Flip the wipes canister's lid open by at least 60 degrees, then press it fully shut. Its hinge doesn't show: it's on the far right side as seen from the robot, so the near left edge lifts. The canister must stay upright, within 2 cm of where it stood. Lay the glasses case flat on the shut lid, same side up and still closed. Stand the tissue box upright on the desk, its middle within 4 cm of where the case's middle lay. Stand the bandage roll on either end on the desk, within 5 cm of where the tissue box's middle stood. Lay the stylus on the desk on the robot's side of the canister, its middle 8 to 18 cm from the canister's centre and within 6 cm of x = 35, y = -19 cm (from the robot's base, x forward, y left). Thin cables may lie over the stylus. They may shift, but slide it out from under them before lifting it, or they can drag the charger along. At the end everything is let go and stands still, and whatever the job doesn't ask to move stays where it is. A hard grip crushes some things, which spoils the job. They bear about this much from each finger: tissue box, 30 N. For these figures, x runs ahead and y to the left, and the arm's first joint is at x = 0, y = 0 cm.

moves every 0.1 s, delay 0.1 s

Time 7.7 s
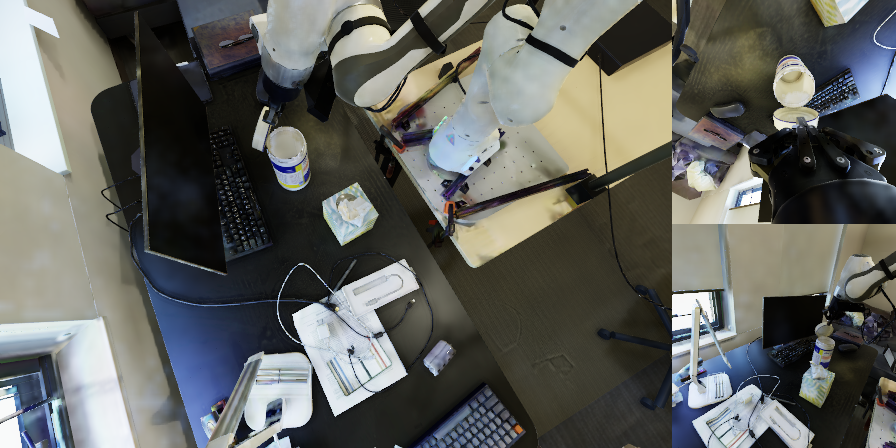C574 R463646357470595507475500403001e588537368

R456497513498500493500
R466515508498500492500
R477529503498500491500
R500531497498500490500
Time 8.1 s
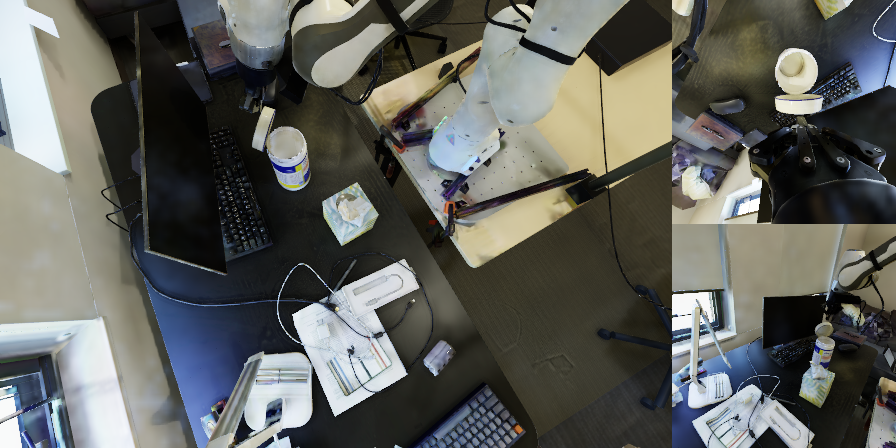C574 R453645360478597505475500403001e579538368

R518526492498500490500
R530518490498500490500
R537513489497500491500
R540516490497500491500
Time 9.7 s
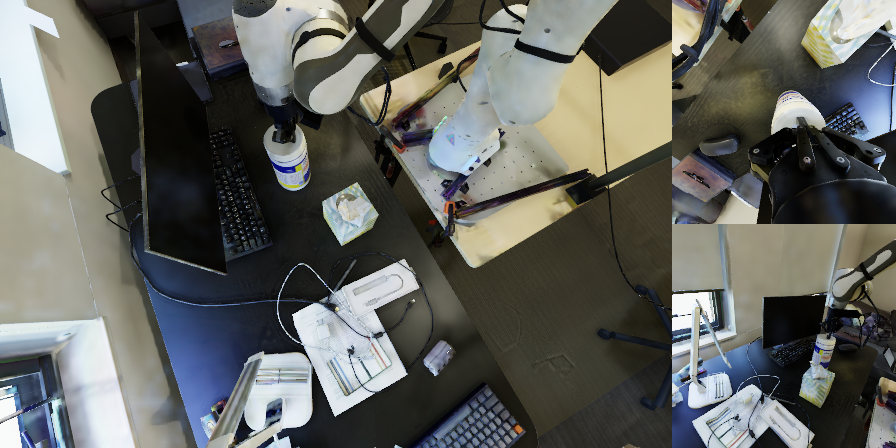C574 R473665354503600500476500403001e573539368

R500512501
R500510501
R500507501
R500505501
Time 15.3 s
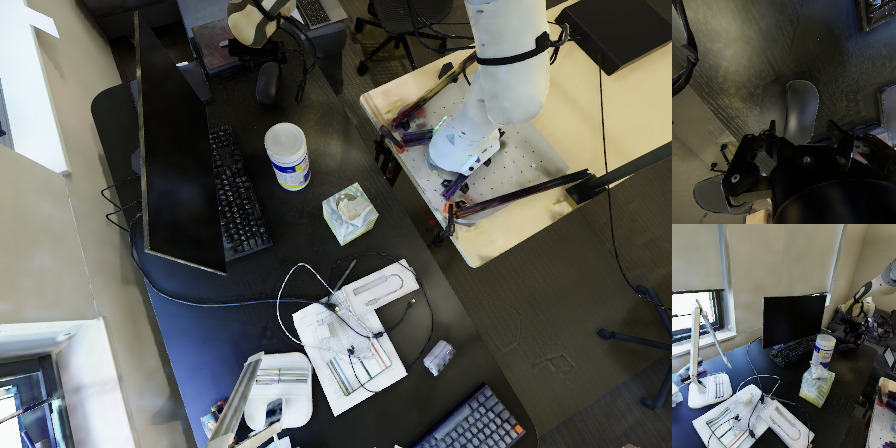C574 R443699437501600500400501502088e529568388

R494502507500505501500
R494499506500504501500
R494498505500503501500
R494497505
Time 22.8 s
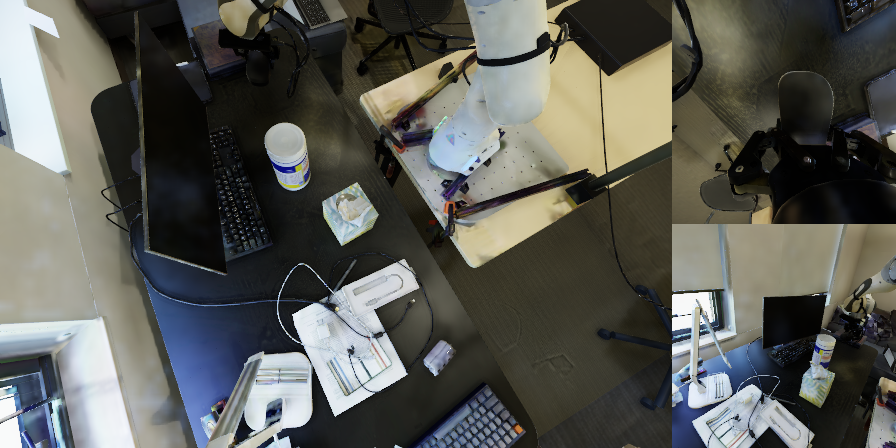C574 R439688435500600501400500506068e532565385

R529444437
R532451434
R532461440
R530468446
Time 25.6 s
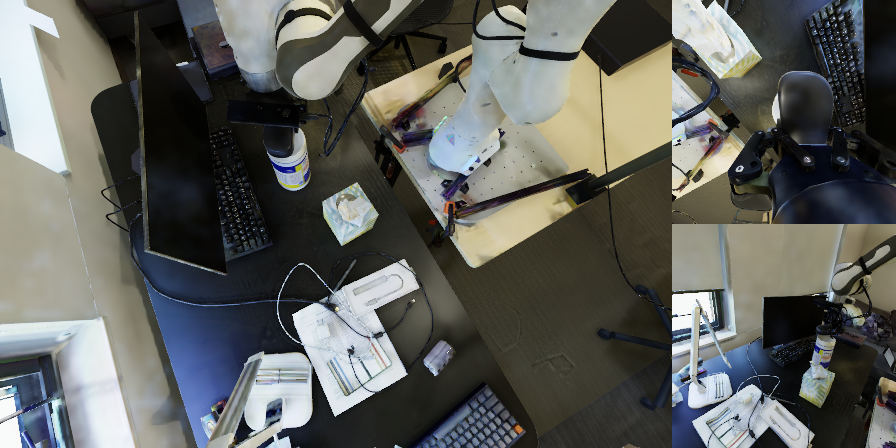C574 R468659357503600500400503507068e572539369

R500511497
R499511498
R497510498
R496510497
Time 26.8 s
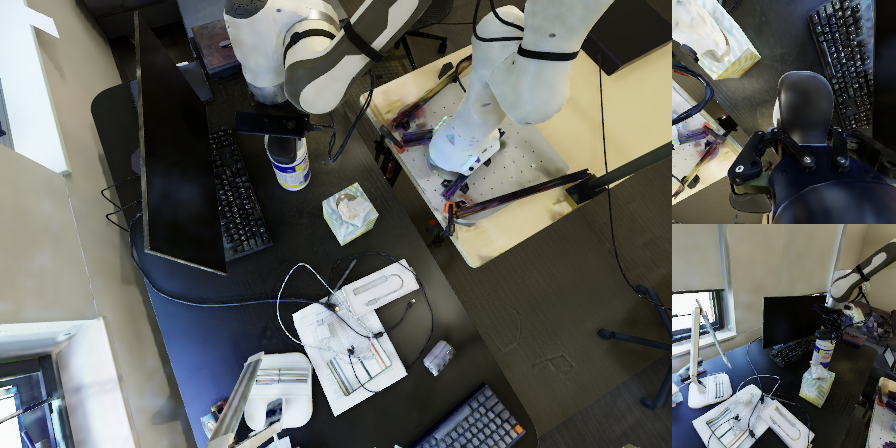C574 R468666356501600501400501507068e570540368

R499501497
R500501498
hold
hold
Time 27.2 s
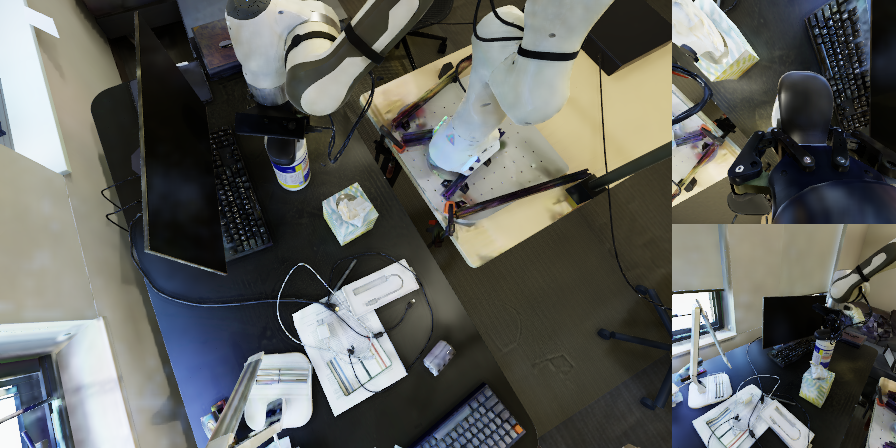C574 R468666355500600500400500507068e570540368

hold
hold
hold
hold
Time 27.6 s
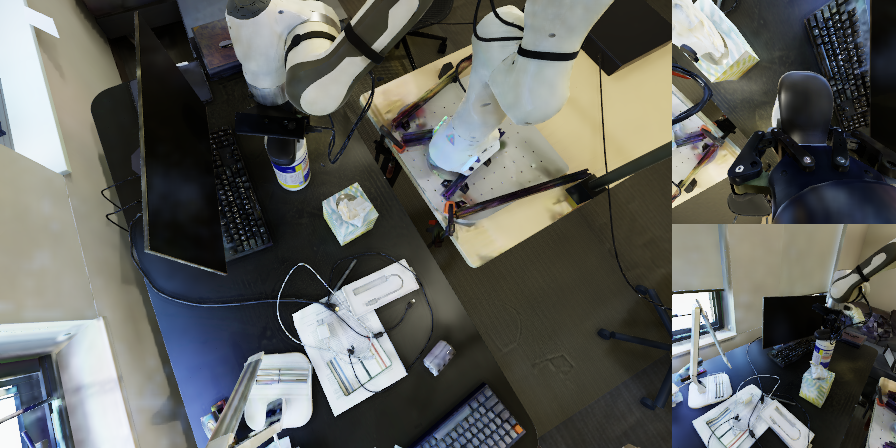C574 R468666355500600500400500507068e570540368

hold
hold
hold
R500500499500500500520
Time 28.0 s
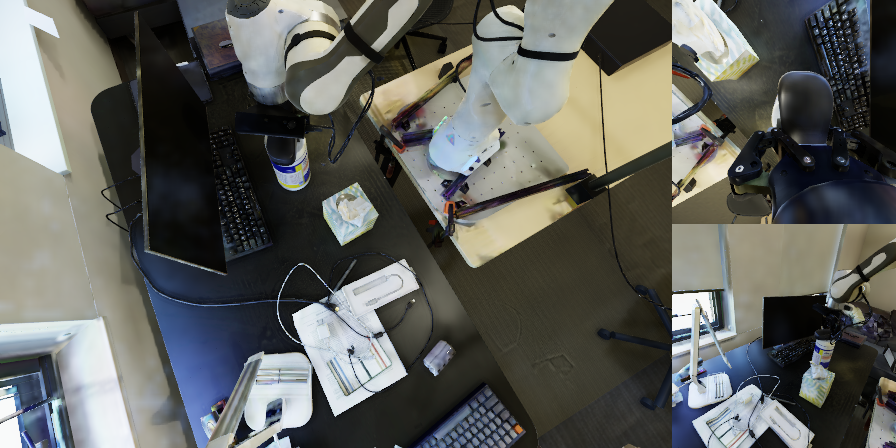C574 R468666356500600500400500507068e570540368

R500500499500500500520
R500500500500500500520
R500500500500500500512
hold
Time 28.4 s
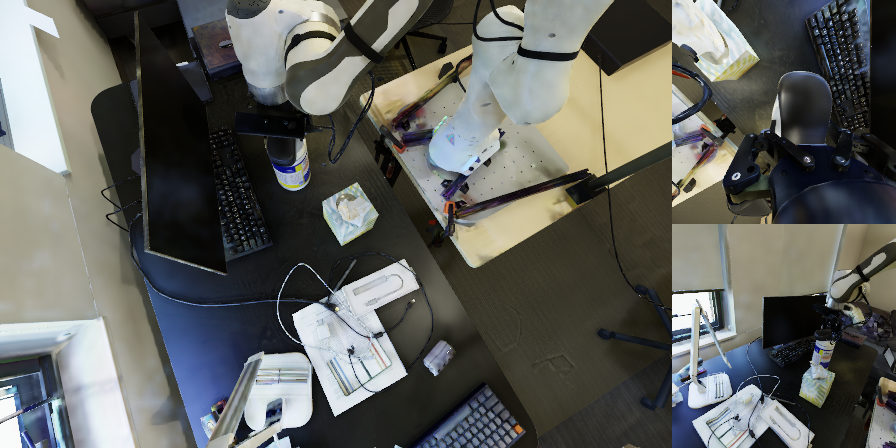C574 R468666355500600500400500506088e570540368

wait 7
R500493500
R500487500
R500474500
R501463500
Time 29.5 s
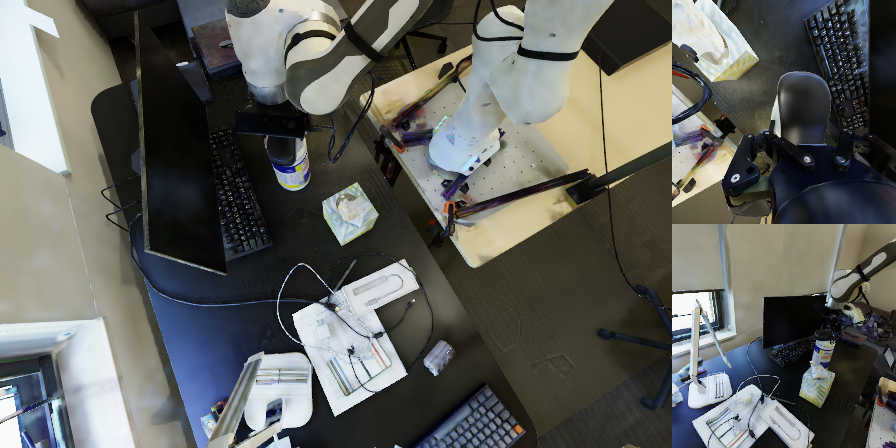C574 R467664355499600499400499506088e571539368

R503454498501496499500
R505449496501491499500
R507457489502484500500
R508467483502478500500
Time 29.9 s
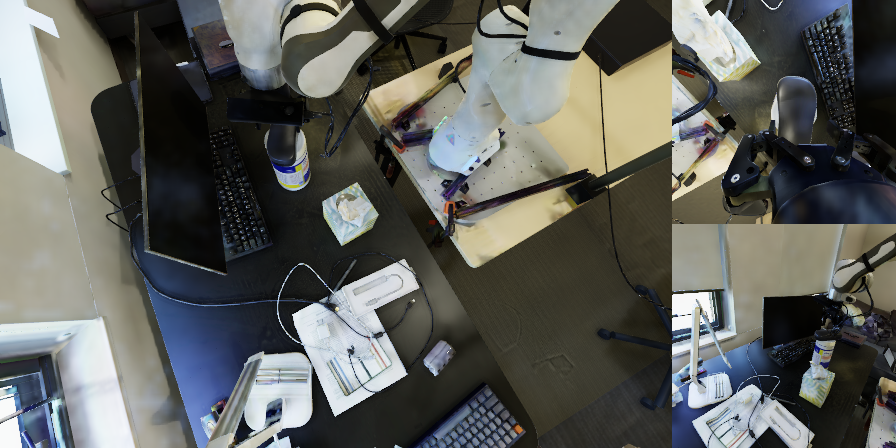C574 R467652353497600498400497500088e576538369

R510479477503474501500
R510486473503473501500
R511491472503472501460
R512494472502472501460
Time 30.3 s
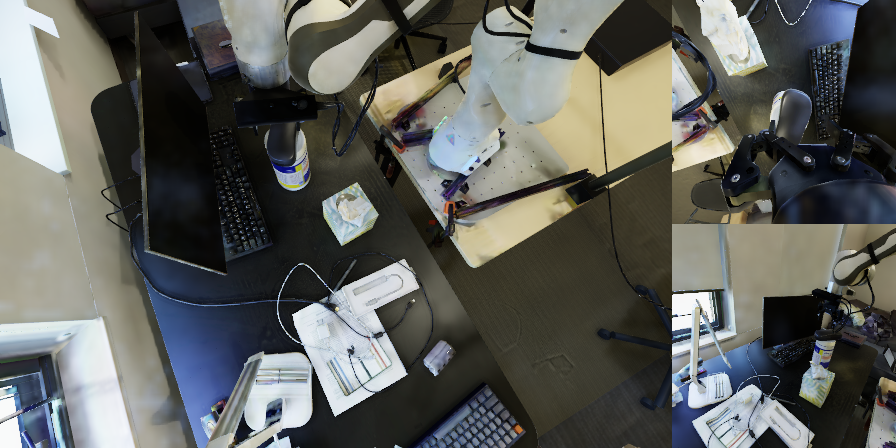C574 R468647345495600497404494474085e580537370

R513496473502472501460
R513497473501472501460
R515499472500472502465
R517500472499473502475
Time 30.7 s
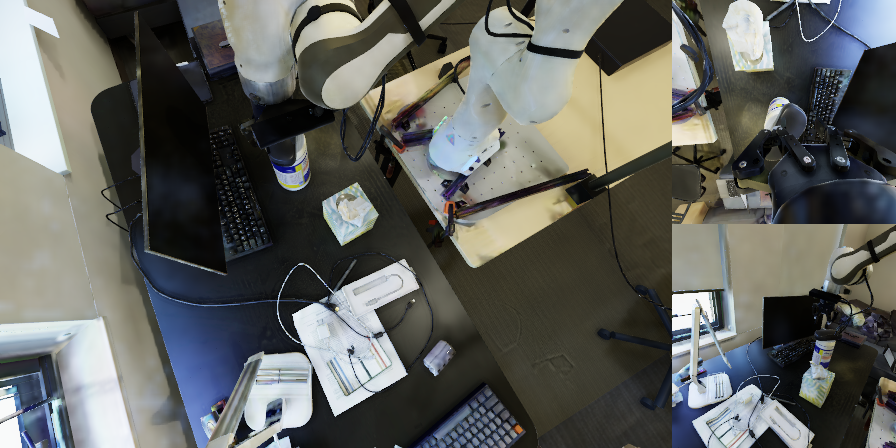C574 R470646336495600496415494447045e581537369

R521503473499473503485
R524505475498473503494
R528508480498472503500
R531509485497472502500
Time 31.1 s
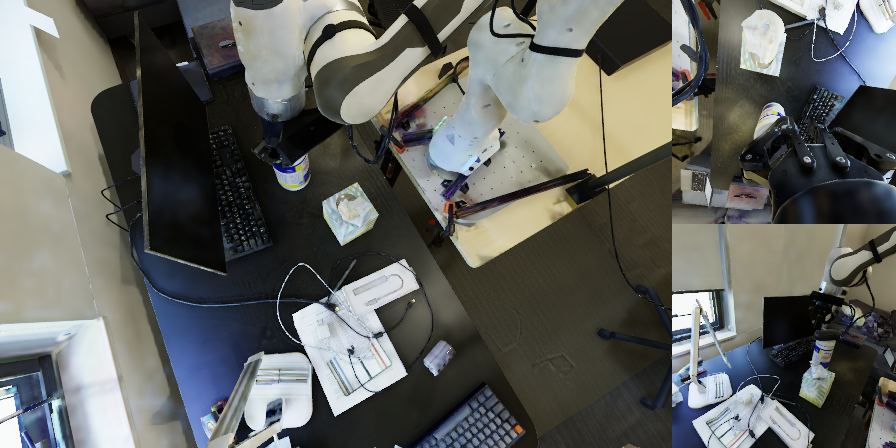C574 R475648328494600493434491426030e584537370

R533511490497472502500
R534512494497473502500
R534513498497473502500
R534514500497473502500
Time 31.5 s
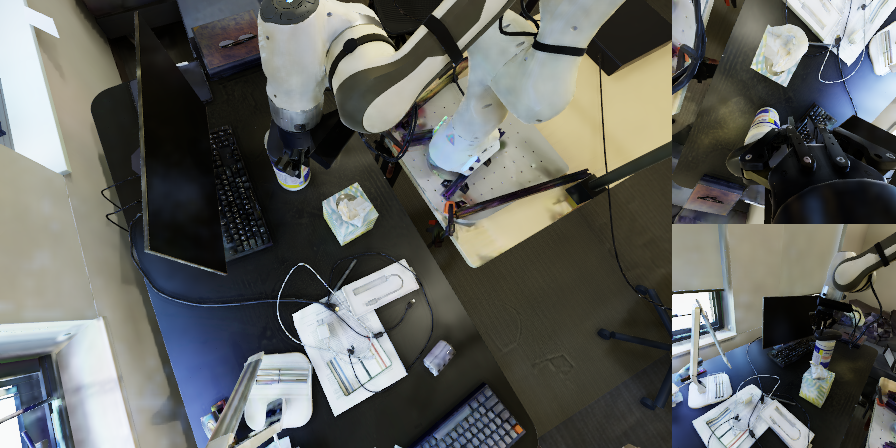C574 R484652326496599489457489410030e588537372

R534514502496473502500
R534515502496472502500
R533516503496472501500
R532518502496472501500
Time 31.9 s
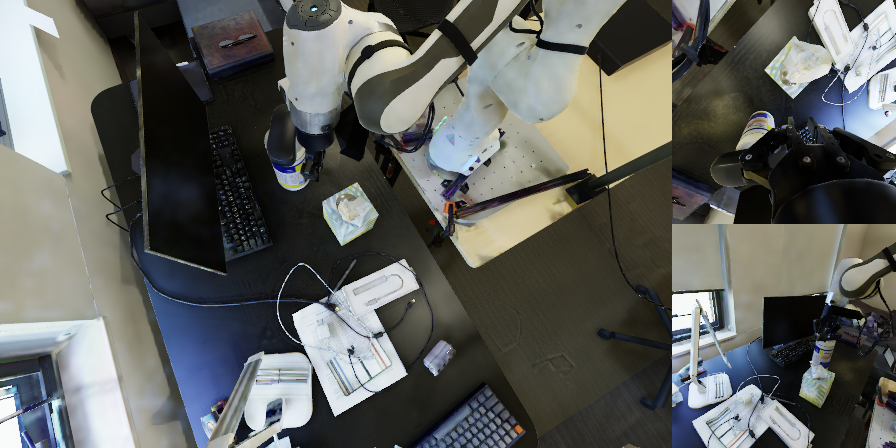C574 R492657327499599486484486402030e591537375

R529520502496473501500
R527522501496473501500
R525524500496472500500
R522525500496472500500
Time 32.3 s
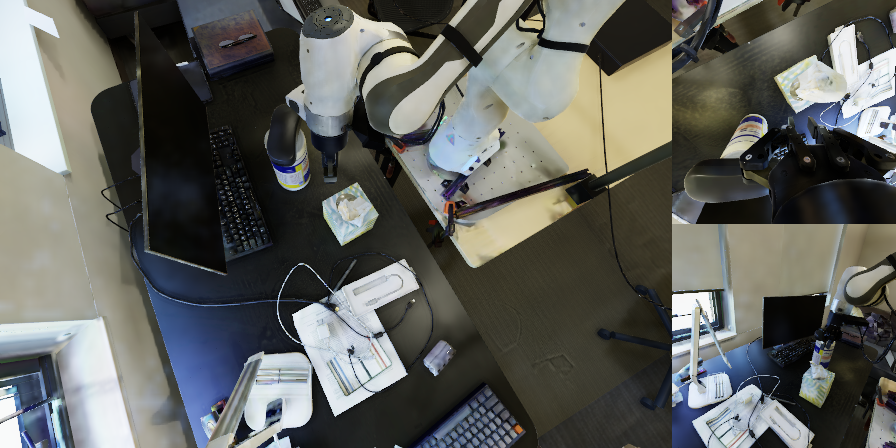C574 R499662328502599483509483402030e592537377

R517525499496474500500
R512525499497477500500
R509524499498481500500
R505518499499487500500
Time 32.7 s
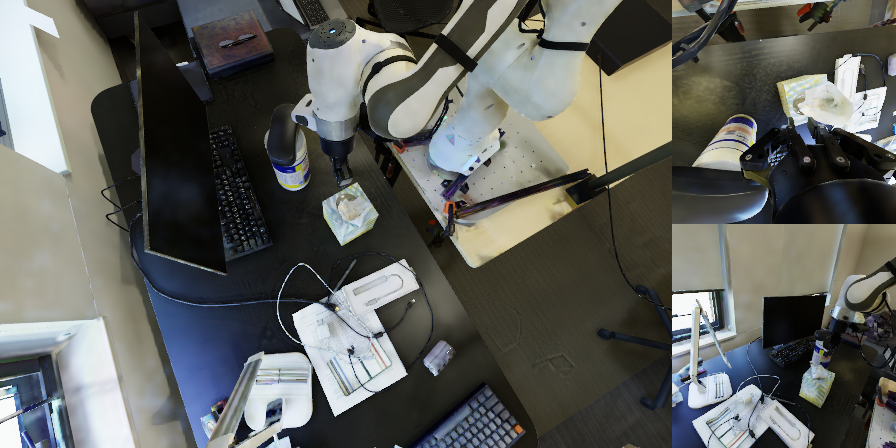C574 R504669329507598480533479408030e590537377

R503516499499489499500
R501514499499490499500
R500513499499491499500
R499513499500491500500
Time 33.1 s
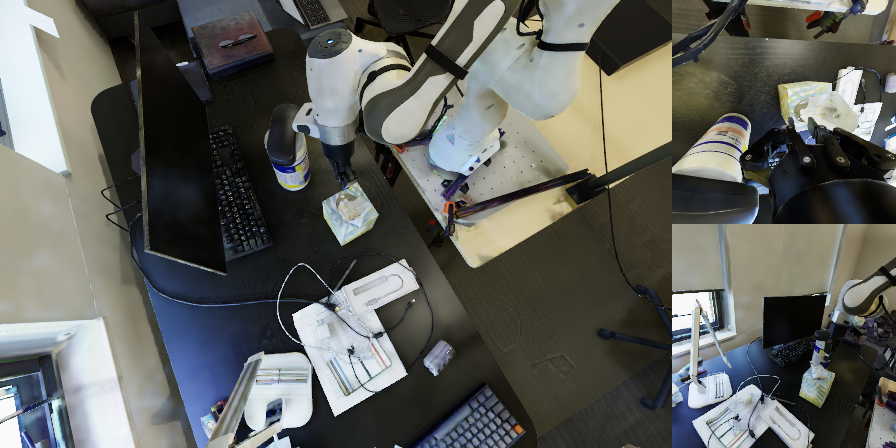C574 R506673329510597480544477413030e586537376

R498513498500491500500
R498513498500491500500
R497511498500493500500
R496508499500496500500
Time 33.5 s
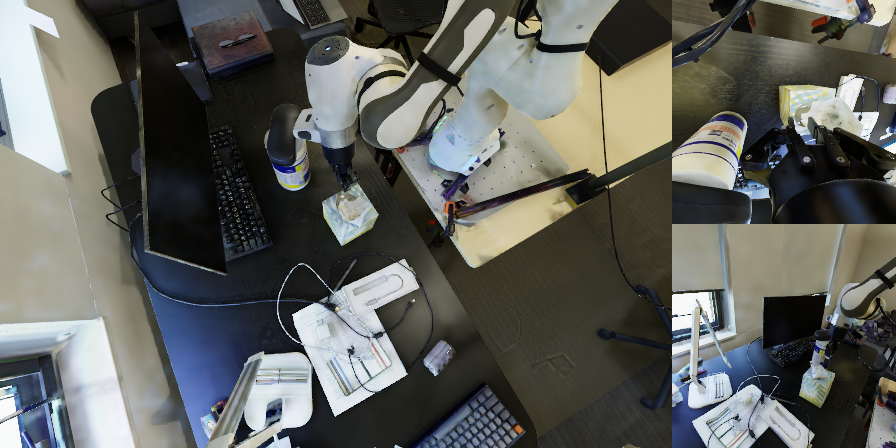C574 R507676329512597480552476418030e584537374

R495504498
R495502498
R496502498
R496502498
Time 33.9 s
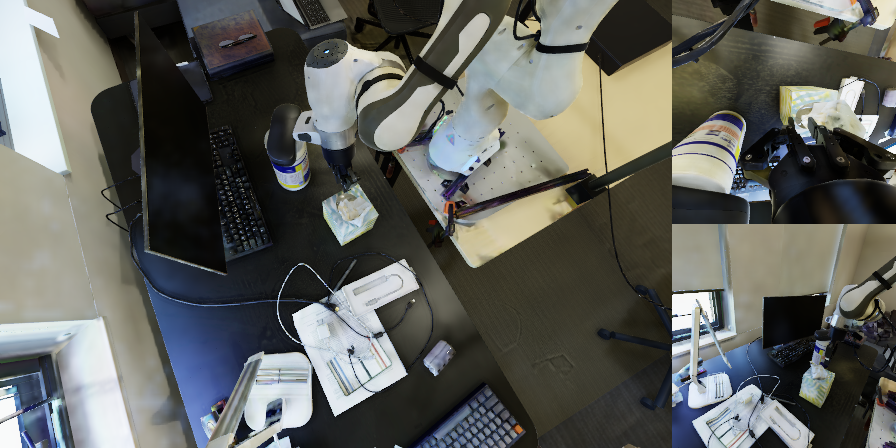C574 R506677329512597480553476418030e583537373

R497502498
R497502499
R498501500
hold
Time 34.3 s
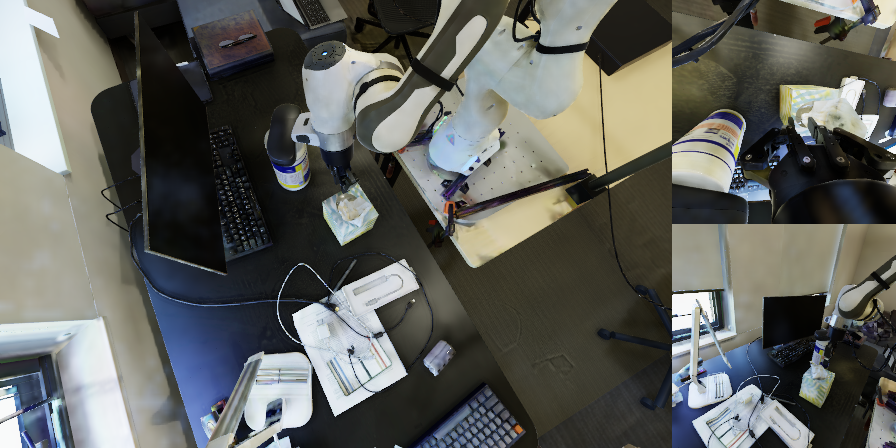C574 R505677329513597480553477419030e582537373

hold
hold
hold
R500506499500501500500
R499512498500502500500
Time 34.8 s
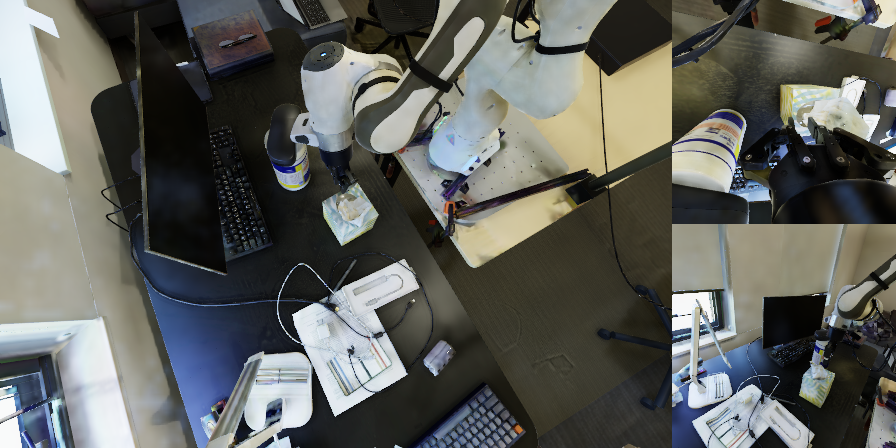C574 R505678329512597480553477418030e581537372

R499519498
R499524499501502499500
R500526500
R500526501
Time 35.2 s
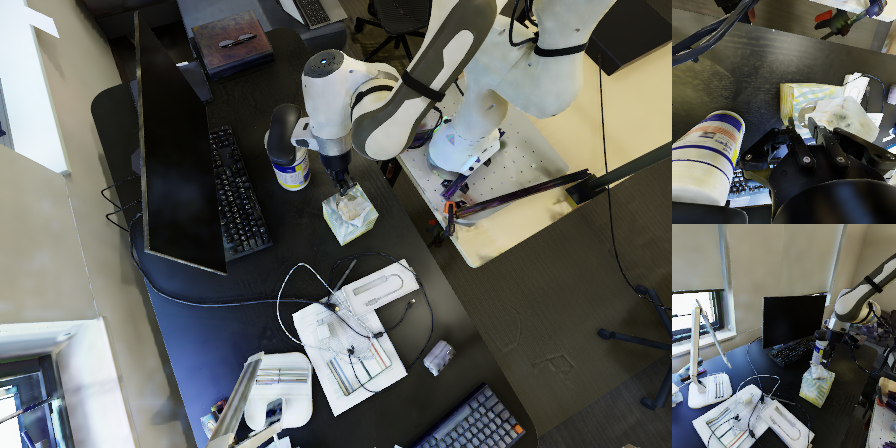C574 R505683328512597479551476417030e577538368

R499525501
R498524501
R498522500
R498521500
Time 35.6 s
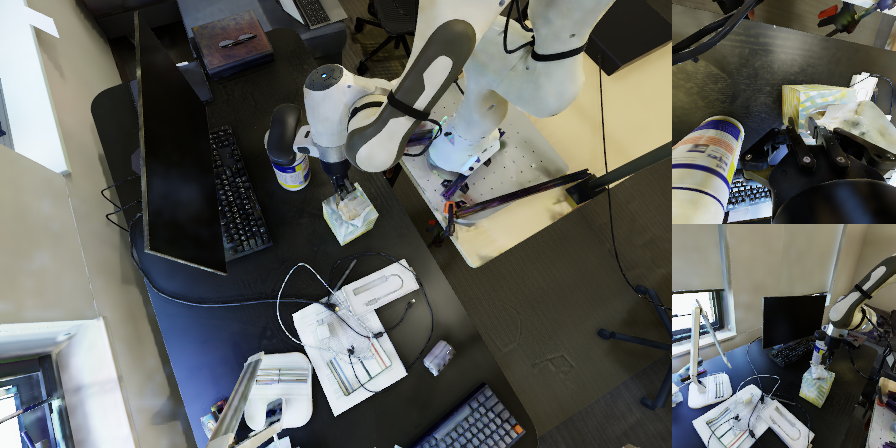C574 R505689328513597480550476417030e573539363

R498518499
R499515499
R499510499
R500506498
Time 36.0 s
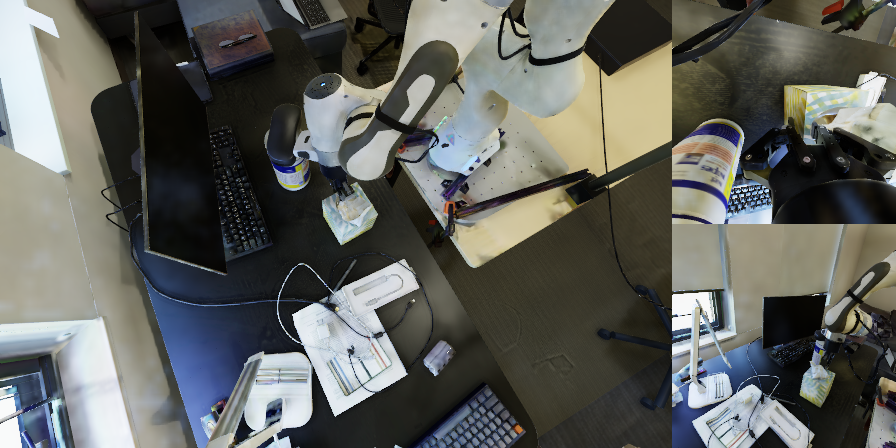C574 R505694329513597480550476417030e569541359

R501503498
R501502498
R501501498
R501501498
R501501498500500500488
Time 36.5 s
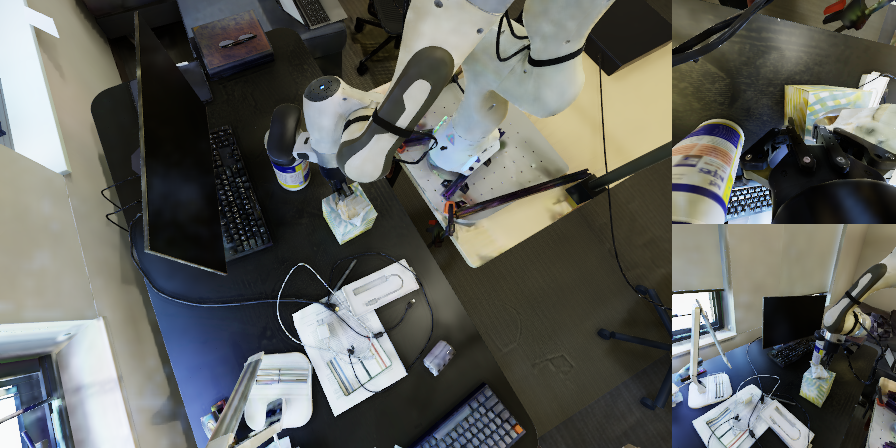C574 R505695328513597480551477417030e568541358

R501501499500500500488
R501500500500501500491
hold
R502501501
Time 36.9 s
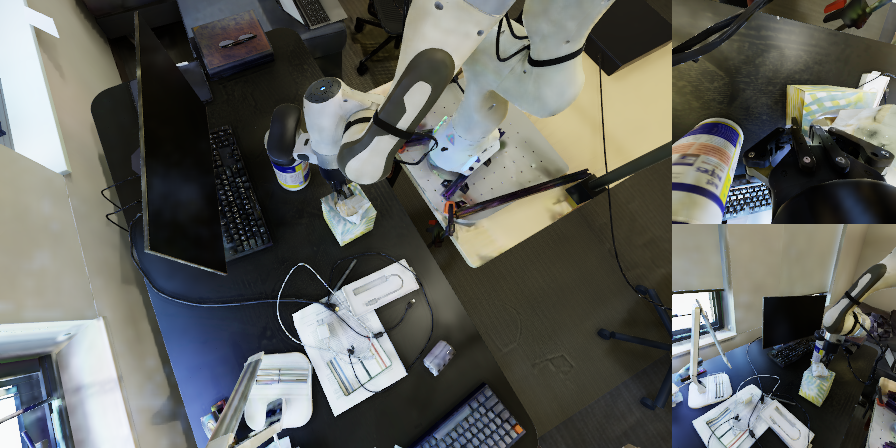C574 R504695328512597480551477417018e568541357

R502501501
R502500501
R502500501
R502500501
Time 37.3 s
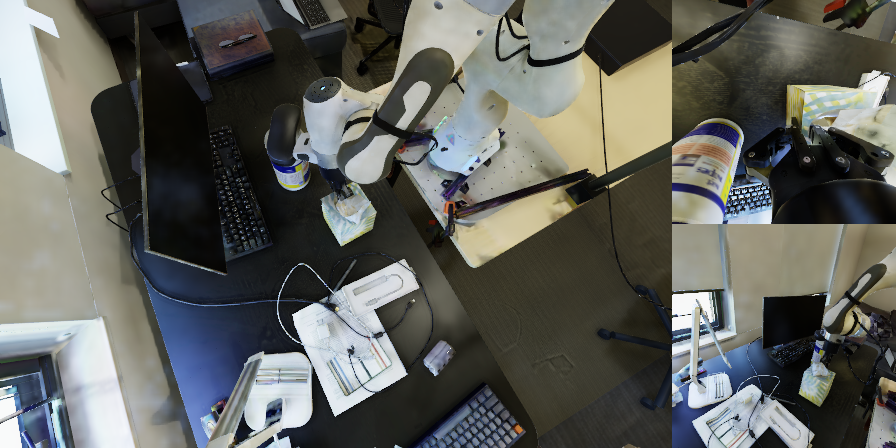C574 R504695328512597480550477417018e568541358

R502500501
R502500501
R502496500501500500500
R503492500502500501500
R503485500504500502500
R503477499505500503500
R502465497506500505500
R502454495506500507500
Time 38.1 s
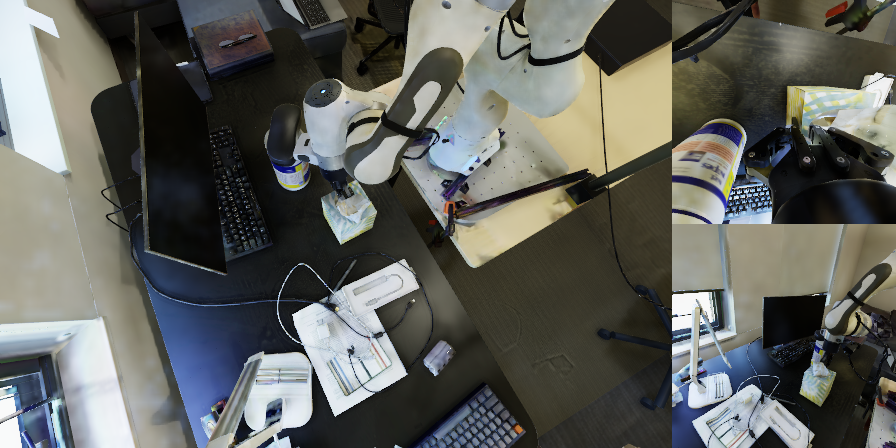C574 R505693329511599487551483416018e570540360

R502460494504500506500
R505470495501501504500
R505481499
R504489502
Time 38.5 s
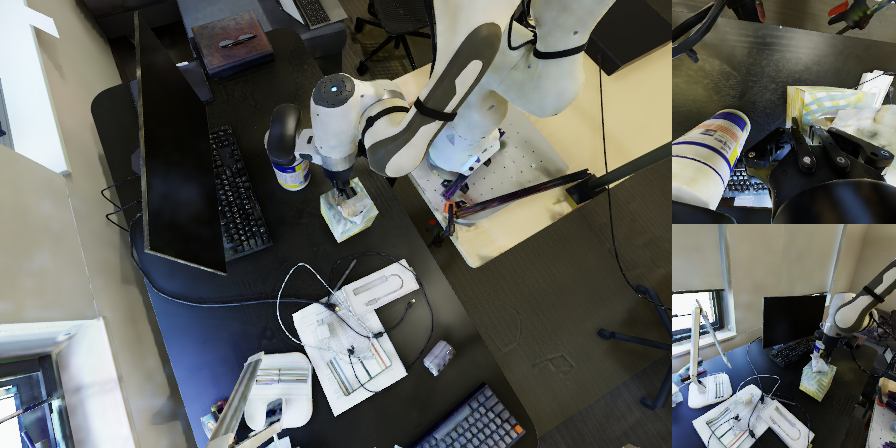C574 R504685327506599490552489415018e576538366

R503492502
R502492502
R501492501
R501493500
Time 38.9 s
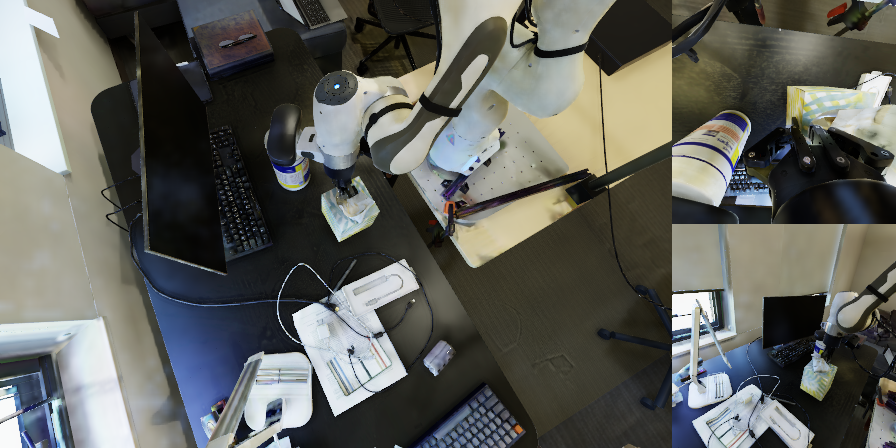C574 R505684327506599491551489415018e578538368

R501496500
hold
hold
hold
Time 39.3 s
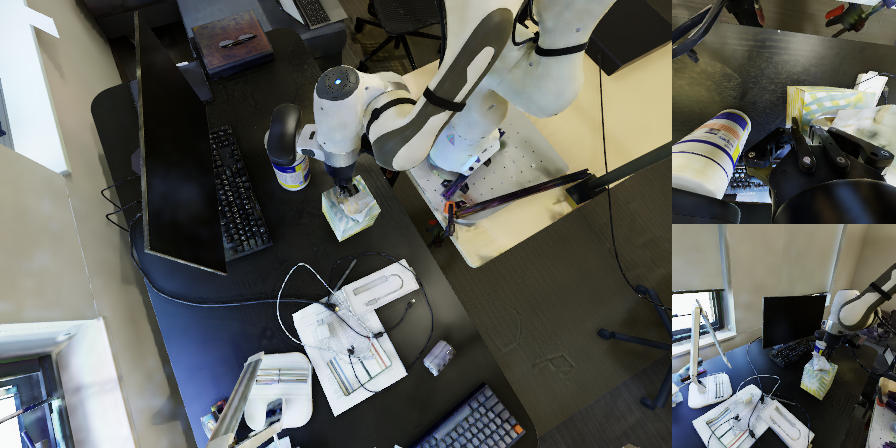C574 R505682327506599490551489415018e579537369

hold
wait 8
R499489499
R499476499500501500500
R499455499499504500500
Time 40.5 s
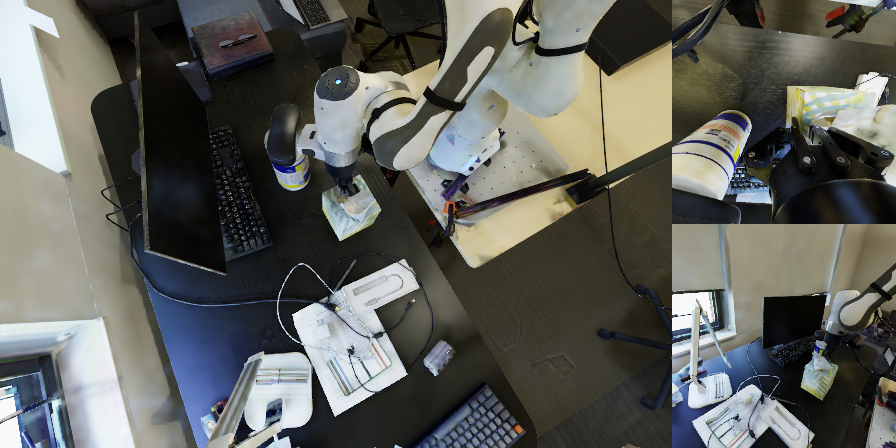C574 R505682328506599491552490415018e581537371

R499436499498506500500
R498422501498507500500
R499415503498507501500
R499414509498507501500
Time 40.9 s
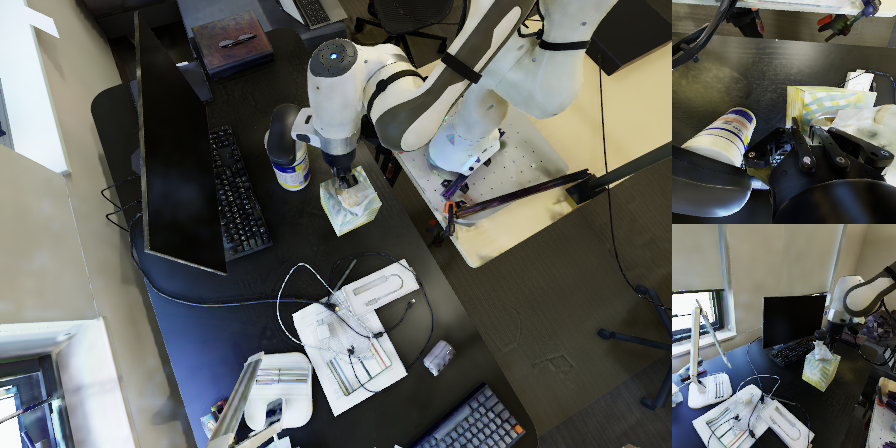C574 R504664328507599491546489412018e590537380

R498416515499507501500
R495422524500507501500
R492427531500508501500
R487436540500507501500
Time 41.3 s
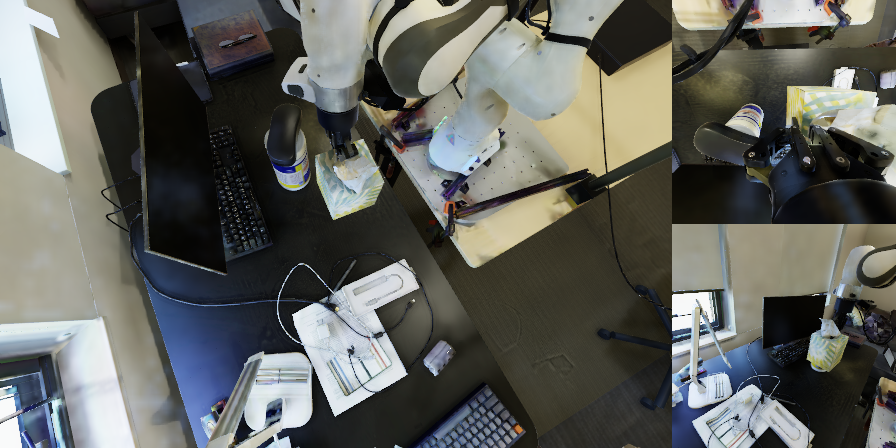C574 R502644334506599489541488409018e602539388

R484443547500507501500
R483456548500506500500
R484467545500505500500
R484475542500503499500
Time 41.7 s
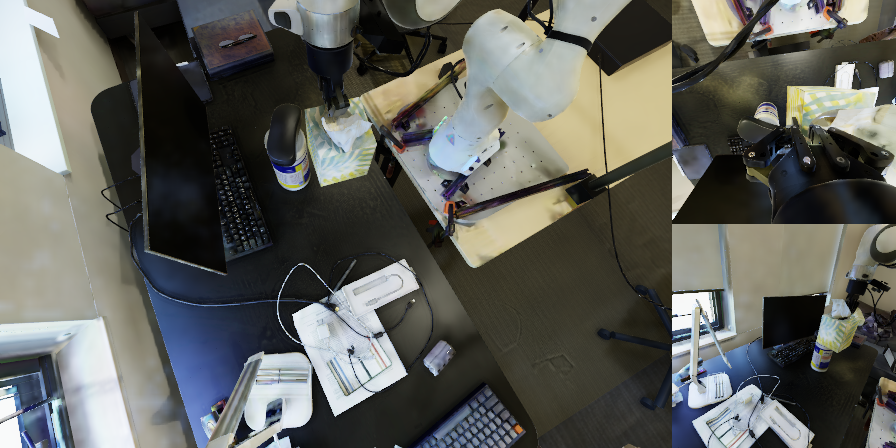C574 R497627350503599489531489406018e608541391

R489484528
R488487528500500499500
R485489531500501500500
R482489537500501500500
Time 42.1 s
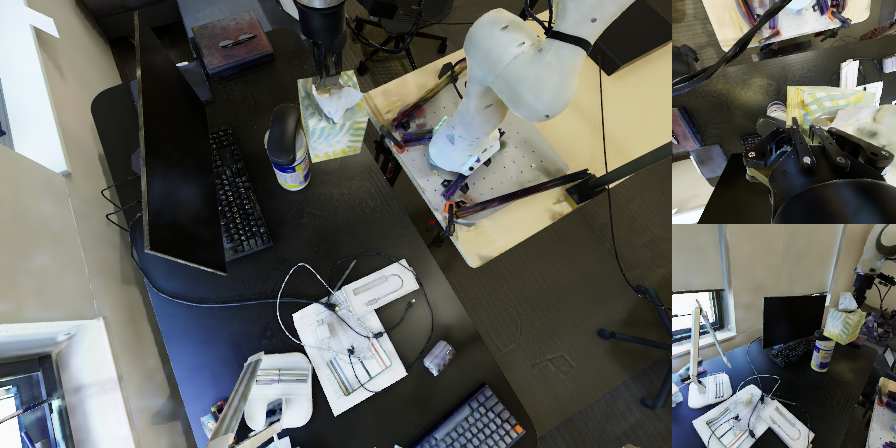C574 R494623360503599489527489405018e609541392

R485491529
R484492531500500499500
R482493533500501499500
R479494539500501499500
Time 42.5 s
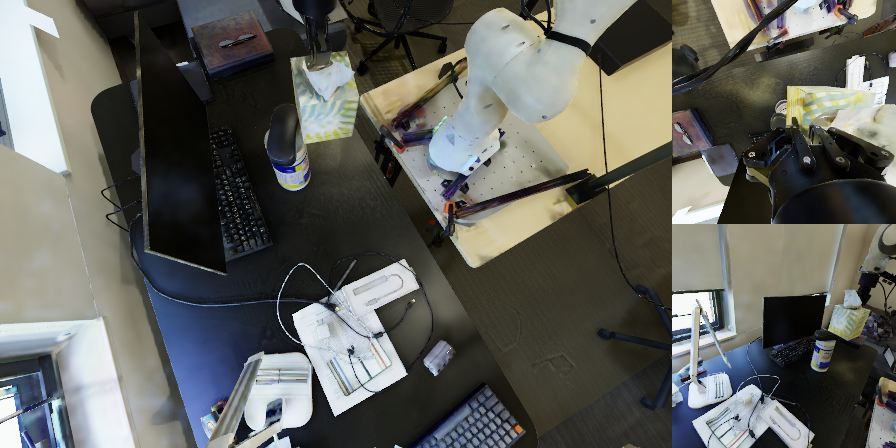C574 R490622371502599488524488404018e607541391

R483495530
R482496531501500499500
R480497532501501499500
R477497538501501499500
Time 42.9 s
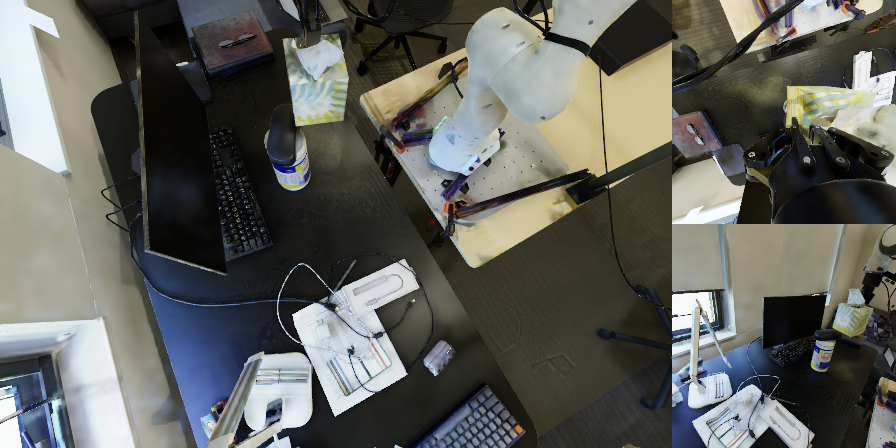C574 R486621381502599488520488403018e604540390

R481497530
R479499531500500499500
R477500531500501499500
R474502535499502499500
